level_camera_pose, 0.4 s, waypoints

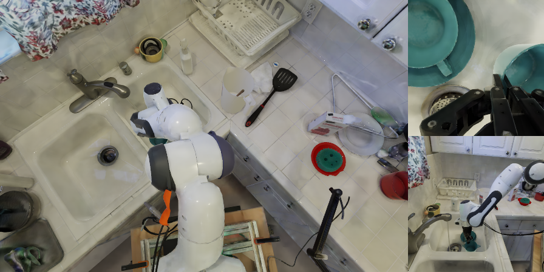R -215 1105 354, -6 98 -17, -34 -18 -92, 5. Camera 1003, 0 96 28, 100 0 0
R446776339494598483466482408005

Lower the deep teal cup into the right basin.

R447777339494598483466482408000
